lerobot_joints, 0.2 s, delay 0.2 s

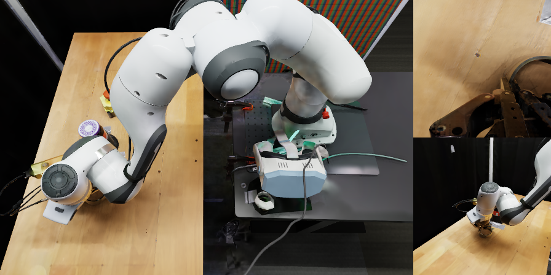R joints 23 50 3 -89 -36 148 -66, 684 294 23, 31 -14 -94, -84 -50 -20, 4. Camera 266 491 865, 3 -45 -89, -100 -6 0
{"j1.pos": 22.8, "j2.pos": 49.8, "j3.pos": 3.5, "j4.pos": -88.7, "j5.pos": -35.7, "j6.pos": 147.5, "j7.pos": -66.4, "grip.pos": 5}

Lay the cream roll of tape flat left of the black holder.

{"j1.pos": 22.9, "j2.pos": 49.6, "j3.pos": 3.5, "j4.pos": -88.9, "j5.pos": -35.7, "j6.pos": 147.5, "j7.pos": -66.4, "grip.pos": 0}
